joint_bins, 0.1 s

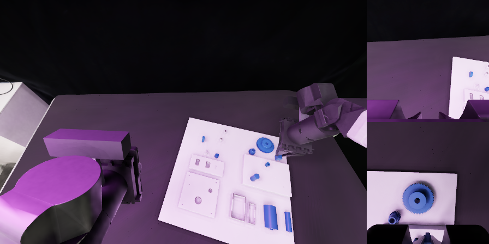R joints -4 110 85 -51 3 13, 376 -273 69, 24 -6 -97, -29 -96 -1, 9. L joints -22 63 56 -27 -14 -9, 313 157 206, 83 -9 -56, -11 -99 0, 27. Camera 208 49 547, 54 -3 -84, -5 -100 0

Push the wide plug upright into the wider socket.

135 127 126 129 129 132 0 119 130 123 135 121 124 93
